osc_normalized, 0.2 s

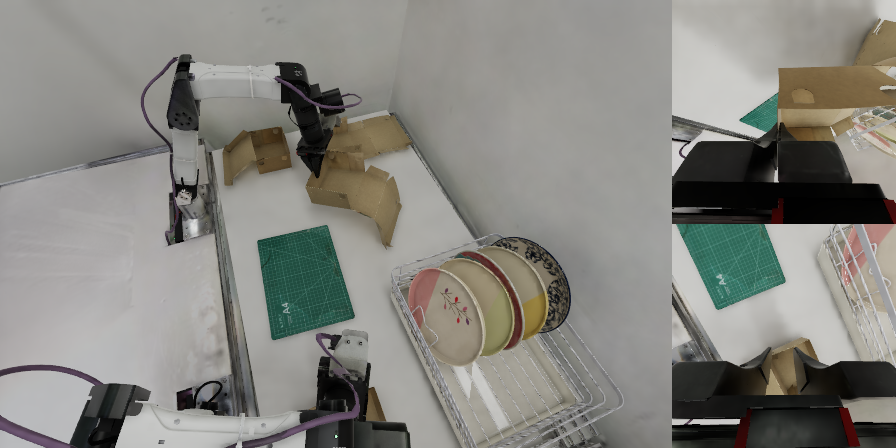R 287 -315 158, 30 61 -73, 90 -43 1, 35. L 383 204 171, 16 -14 -98, 79 -58 21, 2. Camera 253 -375 825, 16 51 -84, 95 -30 0

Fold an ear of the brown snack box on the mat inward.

[0.000, 0.000, 0.000, 0.000, 0.000, 0.000, 0.20, -0.138, -0.046, 0.022, -0.006, -0.012, -0.107, 1.00]
